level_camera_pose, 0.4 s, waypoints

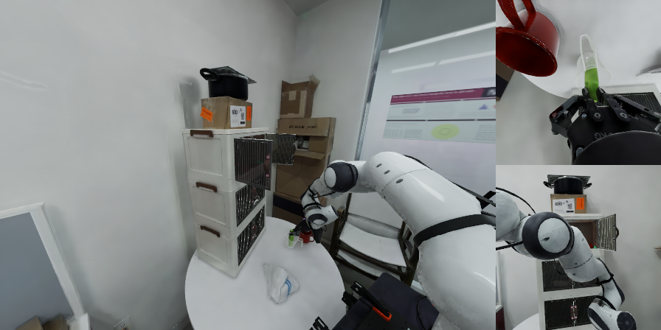R 287 719 833, -56 73 38, -57 -1 -82, 24. Camera 831, 0 26 96, 100 2 0
R572680458444573538443499418024

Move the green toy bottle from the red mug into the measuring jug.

R572680459444573539443500418000
